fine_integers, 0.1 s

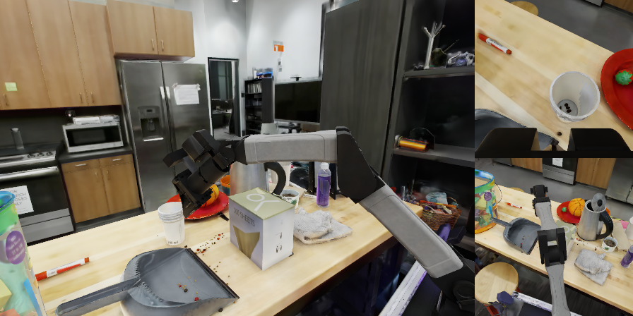R 540 287 127, 67 33 -66, 45 -89 1, 5. Camera 5 548 449, 74 -62 -27, -65 -76 -4
53978,28727,12750,-26395,-6311,-11926,450

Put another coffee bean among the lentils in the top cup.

57673,29412,17823,-24823,-5712,-14226,0
